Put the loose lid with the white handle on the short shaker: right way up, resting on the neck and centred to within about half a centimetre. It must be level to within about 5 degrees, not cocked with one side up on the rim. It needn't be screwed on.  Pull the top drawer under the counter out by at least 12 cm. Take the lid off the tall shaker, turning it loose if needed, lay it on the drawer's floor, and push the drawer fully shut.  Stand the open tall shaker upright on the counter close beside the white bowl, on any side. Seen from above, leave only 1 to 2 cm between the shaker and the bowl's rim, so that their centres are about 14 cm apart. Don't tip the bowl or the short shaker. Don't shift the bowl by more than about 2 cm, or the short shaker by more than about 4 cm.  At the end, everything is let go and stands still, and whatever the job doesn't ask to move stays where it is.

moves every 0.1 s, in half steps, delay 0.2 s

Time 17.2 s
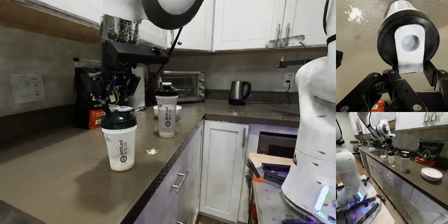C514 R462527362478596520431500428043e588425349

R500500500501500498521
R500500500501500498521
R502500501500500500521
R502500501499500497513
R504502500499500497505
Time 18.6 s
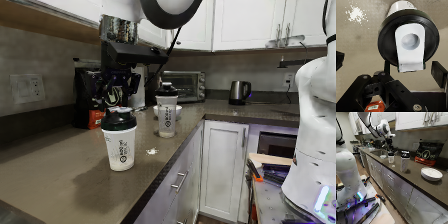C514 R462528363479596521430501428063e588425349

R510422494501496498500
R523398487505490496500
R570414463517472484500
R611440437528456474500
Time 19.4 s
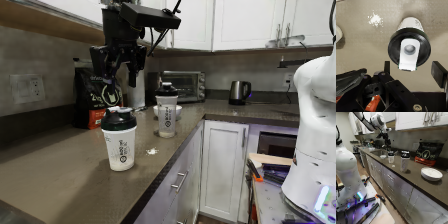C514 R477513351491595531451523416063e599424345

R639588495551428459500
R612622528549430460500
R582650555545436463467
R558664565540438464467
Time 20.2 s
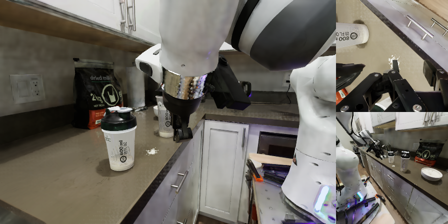C514 R506545355494572569525568431032e599425341

R535684541525448466500
R536684535522452467500
R535662528520460472500
R531640526518468475500
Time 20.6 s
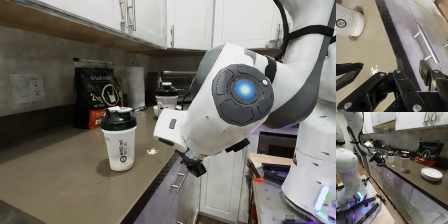C514 R511569364485561578553571454030e578428344

R524602515511478483500
R512572507507484488500
R505546498504488493500
R504532497504490497500
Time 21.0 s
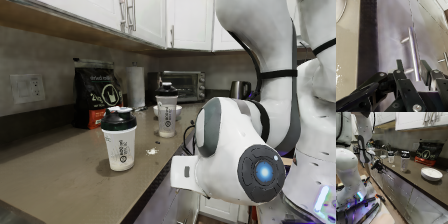C514 R515585369482556581567567468030e558436348

R504520497503492499500
R506516497500494500500
R509512496
R508510498
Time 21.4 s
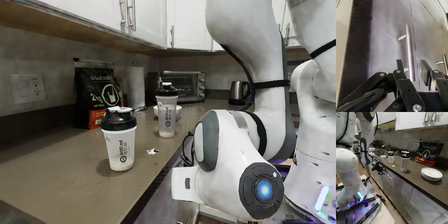C514 R514588369481555581569567471030e553439349

R508508498
R508508498
R511508497
R511508497
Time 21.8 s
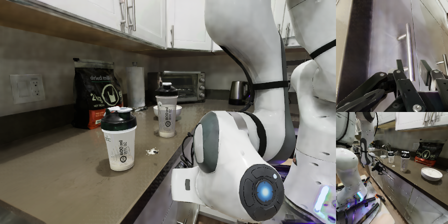C514 R514588369480555581569567472030e553440348

R510506499
R507504499
R503502499
hold
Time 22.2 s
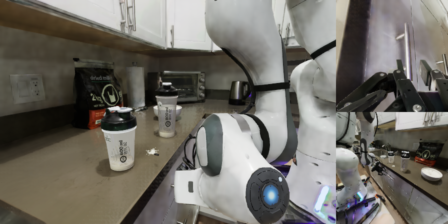C514 R515589369479555581569567473030e552440348

hold
hold
hold
R498496499
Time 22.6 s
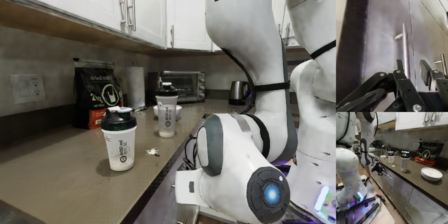C514 R515590368479555581569567472030e552440348

R498496499
R499496502
R499496502
R499496502
R496508516
R495520531
R493534546
R495548556
R498554554
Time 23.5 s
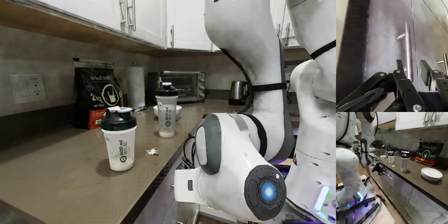C514 R514590371478555581569567473030e552441349

R498556546
R494552536
R492548528
R491540516
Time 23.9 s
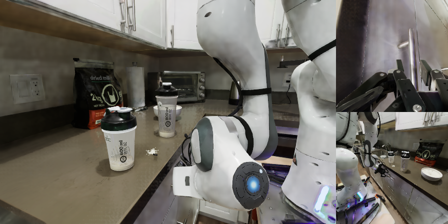C514 R513594380478555581569567473030e549443352

R494532508
R497526501
R496522498
R498520499
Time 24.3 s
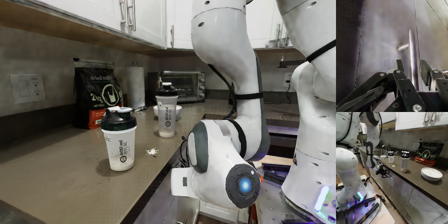C514 R513597382478555581569567473030e547445354

R498520499
R498518499500502500470
R499514502500502500470
R499508502500500500473
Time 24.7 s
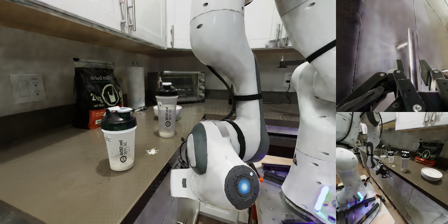C514 R513598381479556580569567472027e546446354

R499502502502500501483
R502502501501500498488
R502502501501500498488
R502502501501500498488
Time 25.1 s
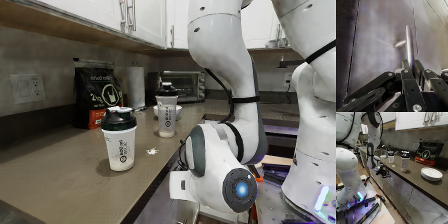C514 R512599381479556580569567472013e545447354

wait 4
R518502496
R533502488499500497490
R562502477496498495490
R590502467495498493490
R618502454493496492490
R639502445491496488490
R649502442489496487490
R653502439490496485490
R650502440488498484490
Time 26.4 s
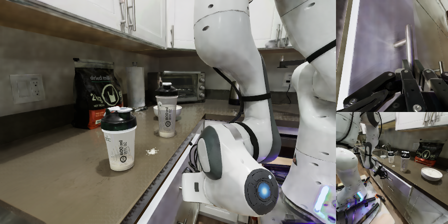C514 R523599377478557579570566472013e547445352

R647502443488498484490
R626502452489498487490
R609502458489498487490
R583502468490500490490
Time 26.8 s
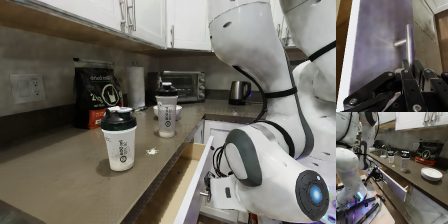C514 R540599370478560577573562472013e549443348

R565502476491502491490
R548502483493502492490
R539502487495502493490
R534502487495502493490
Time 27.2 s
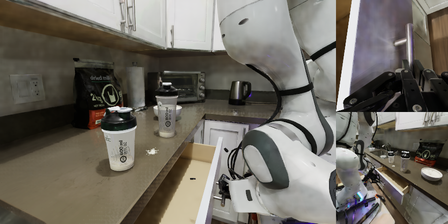C514 R546599368479562575574560471013e550442346

R533502488495502493490
R533502488495502493490
R533502488495502493490
R533502488495502493518
R533502488495502493518
R533502488495502493517
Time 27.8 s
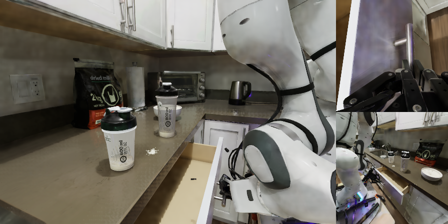C514 R546599368479562575574560471013e550442346

R529498493498502495509
R522494498
R519494499
R515494501
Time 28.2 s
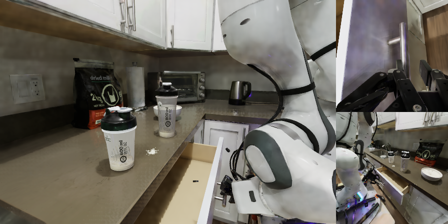C514 R549600366481565574575558469031e550442346

R510494503
R503494506
R498494508
R496494507
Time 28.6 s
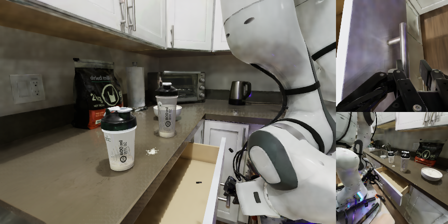C514 R551600365481565573576557469031e551442345

R501478494
R507464479504500500500
R505442462505498498500
R499426447507496499500
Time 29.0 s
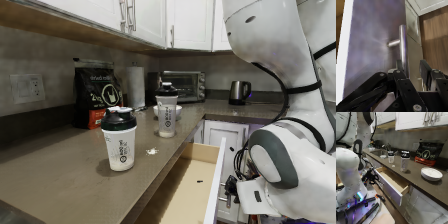C514 R553599365483565574576557468031e554440344

R478398436509492500500
R456374431510490503500
R434352428505494507500
R420334430502498513500
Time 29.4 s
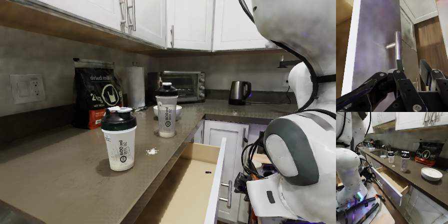C514 R556588356489562577578554468030e569433339

R404336446488518527500
R394342461476536541500
R393358479464550551500
R398374491456560551500
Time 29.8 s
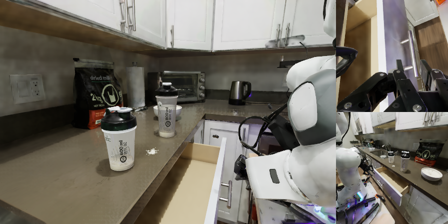C514 R548569347493565576569558457030e602426337

R407386495452564551533
R411392497450566550533
R414394508451570549530
R415392518454572548521
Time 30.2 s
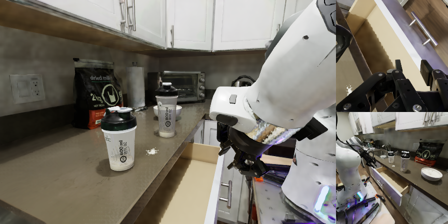C514 R535553346497580559532557424042e626428340

R419388541456578544512
R421384558455582542500
R429384589461578531500
R438384614464576521500
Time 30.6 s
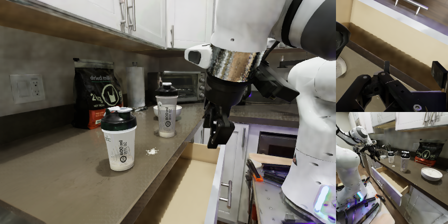C514 R523538350494592538488537408063e636432341

R450392635469570511500
R462398643472564501500
R466402648474560493500
R466406648473556490500
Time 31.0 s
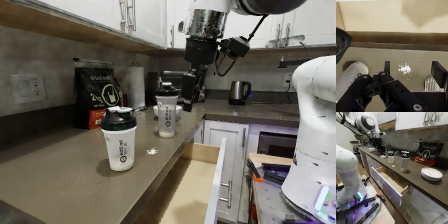C514 R515522368491597522452515414063e637432339

R461410652473556488500
R459414657471558487500
R452426661474570486500
R447440662475582487500
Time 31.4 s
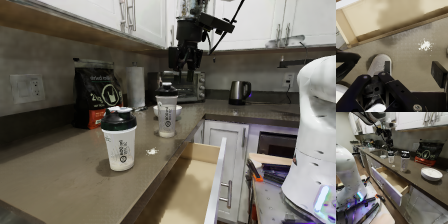C514 R511507389492599510429502429063e628429341

R445466650481594485500
R444488638485600485500
R448520617488592484500
R453542604490584485500
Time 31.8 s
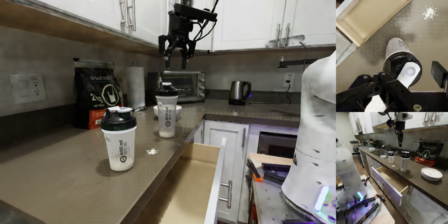C514 R505499410493600503407494465063e613425346

R466556577492558485500
R473558558496536486500
R482542538499520490500
R489524526498512492500
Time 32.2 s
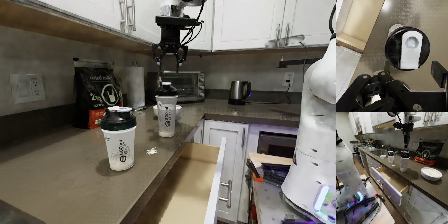C514 R500505421496600501400496496063e602423352

R493510521499508493500
R497504519499508493500
R497504519499508493500
R497506519499506493500
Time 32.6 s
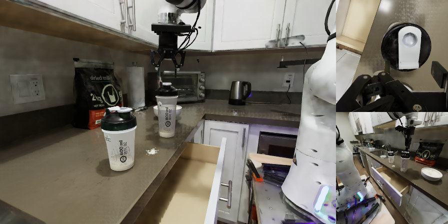C514 R499507422497600500400497499063e599424354

R498508517499504493500
R501508512499502493500
R503504506499502493500
R505500503
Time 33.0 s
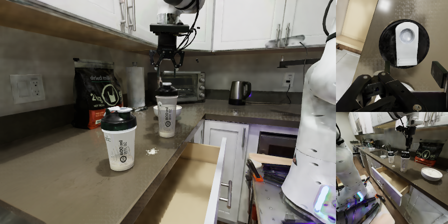C514 R498508424498600500400498501063e597424355

R506496501
R507496499
R505496498
R504498497
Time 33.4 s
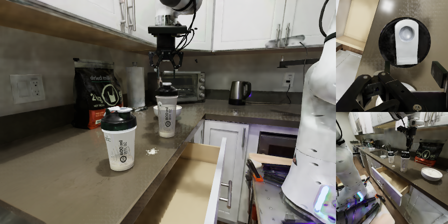C514 R498508425500600500400500502063e595424356

R504498497
R502500496
R503498495
R503498495
R503500495
R501510498500494500500
R500520500500490500500
R500528500500486500500
R499530502500484500500
R495530504501486503500
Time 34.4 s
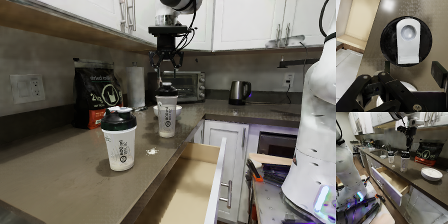C514 R499509425501600500400501501063e595424356

R492530507501490503500
R491532509503492504500
R488534509502492505500
R488530509502492505500
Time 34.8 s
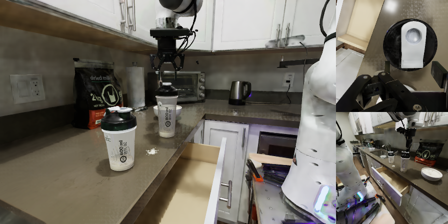C514 R500511424502600499400502498063e595424356

R488526509502494505500
R488520509500494504500
R488516509500494504500
R488514509500494504500
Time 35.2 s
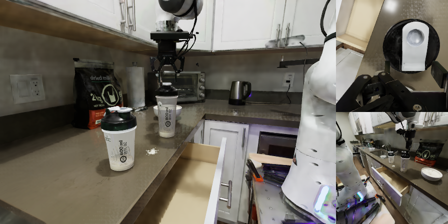C514 R500513424502600500400502498063e595424356

R488514509500494504500
R491514509501494503500
R493510505501496503460
R495506502499498502460
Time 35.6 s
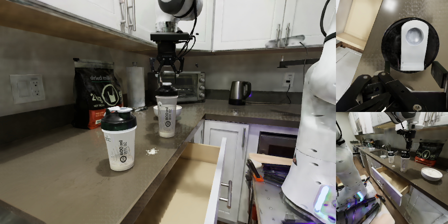C514 R499514425501600500400501496063e595424357

R498500499499500502460
R499498497499500502460
R500496496499500502460
R498496495499500502460
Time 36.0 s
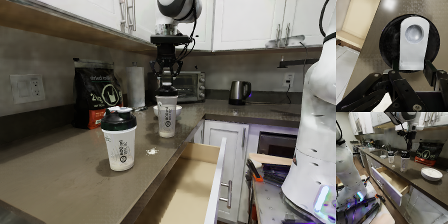C514 R498516426501600500400501495041e594424357

R498496495499502502460
R500496496
R500496496
R500496496
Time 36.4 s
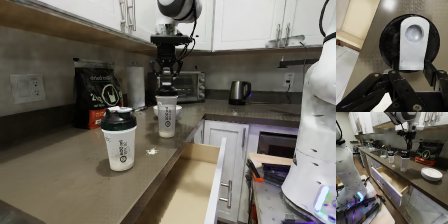C514 R498515426500600500400500495041e594424357

R502498496
hold
hold
hold
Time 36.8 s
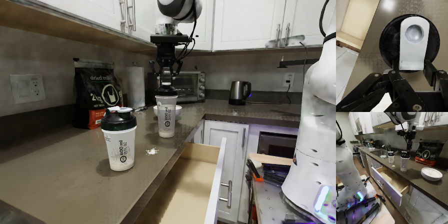C514 R498515425500600500400500495041e594424357

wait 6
R499504502
R499510502
R495510502500484500490
R493508501501470498490
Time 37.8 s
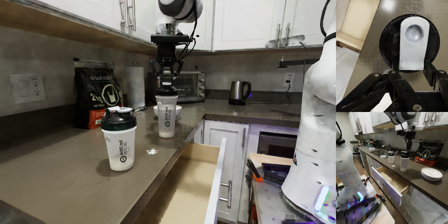C514 R498515425500600500400500495041e595424357

R488508498501442498490
R485508499501420498490
R482508499499406497490
R480510499499400497490
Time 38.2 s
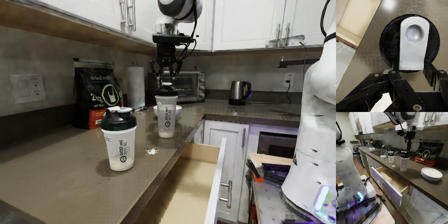C514 R497515424499600500403499475041e595424357

R480510499499396497490
R479510498499396497490
R480510496499396497490
R480510494499396497490
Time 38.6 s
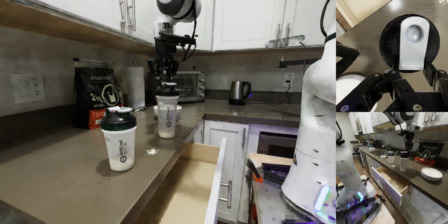C514 R495515422499600500427499432041e595424357

R481510492499394497490
R483510493499394497490
R487510491499394497490
R490510490499396497490
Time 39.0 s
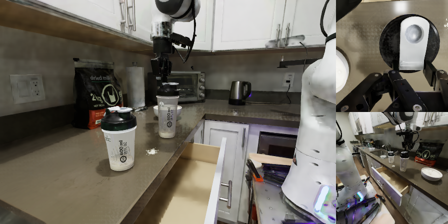C514 R494515419499600500470500405041e595424357

R493510492499410497490
R497510494499424497490
R498510499499450497490
R501508503499470497490
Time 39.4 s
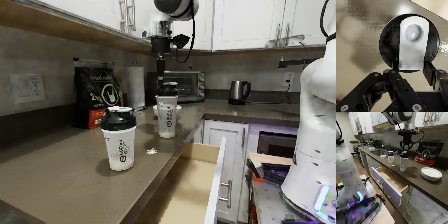C514 R493515417499600500515500401041e594424357

R501494503499484497490
R503482504499488497490
R502466505499490497490
R503450504499492497490
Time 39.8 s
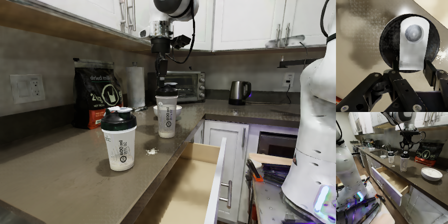C514 R493515417499600500524501403041e595424356

R503442504499492497490
R503442504498494495490
R503458504498494495490
R503476504498494495490
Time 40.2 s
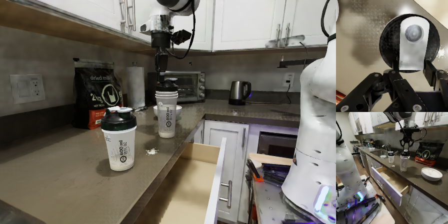C514 R493509417497600501525501403041e596424356

R501490503498494495490
R503496504498494495490
R503496504497494494490
R503496504497494494490
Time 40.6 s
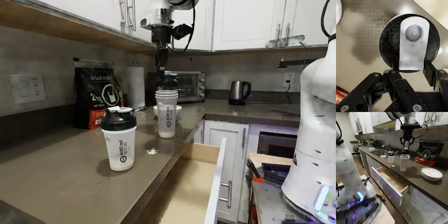C514 R492506417497600501525501403041e597424356

R500496504498494495490
R494498506500496496490
R493502505
R494506506
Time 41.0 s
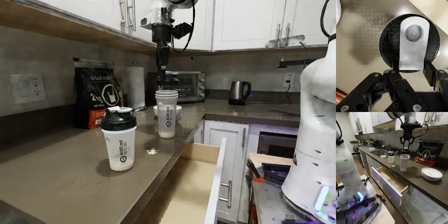C514 R493505417499600500527500404041e596424356

R497506505
R500502504
hold
R504496502
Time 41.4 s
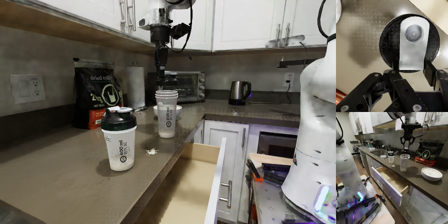C514 R492506417500600499527499404041e595424356

R504498500
R504498500
R504498500
R504498500
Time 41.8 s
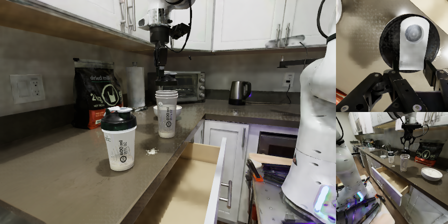C514 R492506418500600500527500404041e595424357

R504500497
R504500497
R504500497
R522498498499510502490
R542496498499518502490
R581496498499536502490
R611494496500550500490
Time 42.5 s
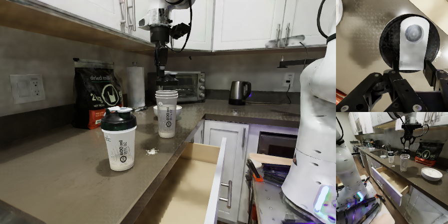C514 R494505418500600500526500403041e597424356

R645494492502564501490
R668492488501574503490
R674516485503582504490
R673540482503586504490
